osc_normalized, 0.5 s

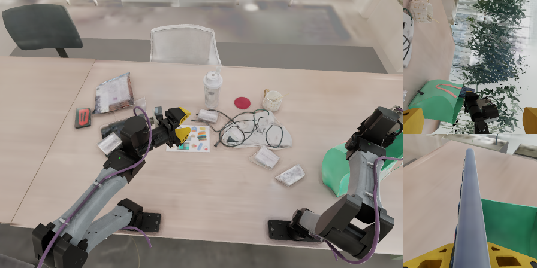R 305 -570 288, 50 -80 -34, -85 -53 -1, 16. L 268 110 328, 64 -76 -12, 16 -2 99, 69. Camera -139 36 912, 53 3 -85, 6 -100 0

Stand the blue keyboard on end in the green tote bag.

[0.002, 0.008, -0.009, -0.001, 0.007, -0.001, 1.00, 0.000, 0.000, 0.000, 0.000, 0.000, 0.000, -0.50]
